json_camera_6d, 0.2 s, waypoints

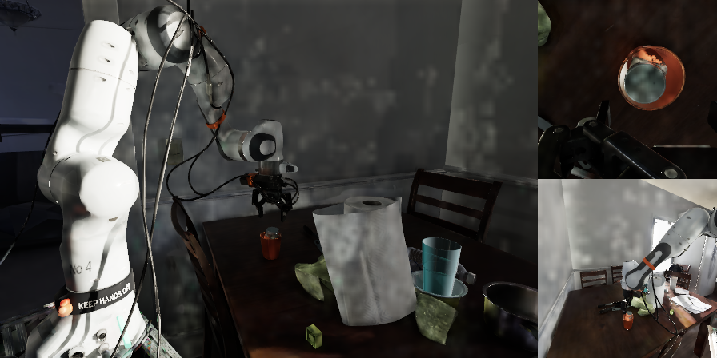R 12 144 1024, 2 97 22, -86 -10 50, 88. Camera 497, -2 -98 -21
{"arm": {"position": [0.012, 0.144, 1.024], "rotation": [-0.512, 0.201, -0.835, -0.858, -0.095, 0.504], "gripper": 0.088}}

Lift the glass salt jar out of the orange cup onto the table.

{"arm": {"position": [0.013, 0.153, 1.015], "rotation": [-0.513, 0.200, -0.835, -0.858, -0.094, 0.504], "gripper": 0.088}}
